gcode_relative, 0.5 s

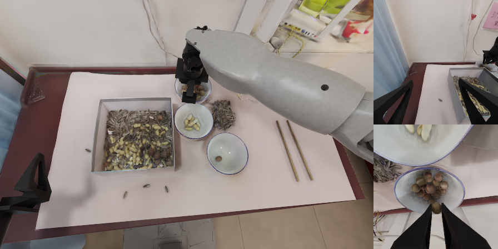R 674 -84 92, 23 -5 -97, 18 98 -1, 19. L 378 295 244, 99 1 -14, 1 -100 0, 89. Camera 298 3 603, 38 -11 -92, -6 -99 10

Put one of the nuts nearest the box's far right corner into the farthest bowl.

T1 G91 G1 X10.6 Y-13.4 Z-37.2 A-0.1 B0.4 C-0.6 S15.6
T2 G91 G1 X0.0 Y0.0 Z0.0 A0.0 B0.0 C0.0 S88.9
